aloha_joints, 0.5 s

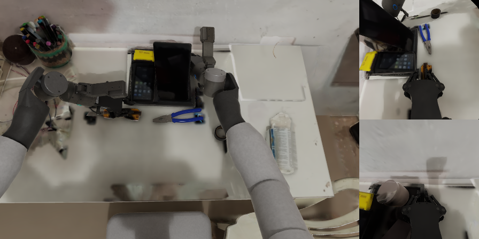R joints 54 3 -39 -30 46 23 -8, 741 -117 16, 80 18 -58, 10 -98 -16, 16. L joints -52 33 57 -59 -14 1 -66, 522 91 32, 9 -71 -70, -99 3 -16, 21. Camera 149 -4 842, 38 -7 -92, -4 -100 7
[-0.907, 0.573, 0.990, -1.030, -0.249, 0.012, -1.159, 0.29, 0.942, 0.052, -0.673, -0.532, 0.802, 0.396, -0.134, 0.22]

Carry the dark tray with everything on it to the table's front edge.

[-0.964, 0.512, 1.005, -0.906, -0.245, -0.028, -1.186, 0.29, 0.941, 0.046, -0.675, -0.518, 0.800, 0.388, -0.133, 0.00]
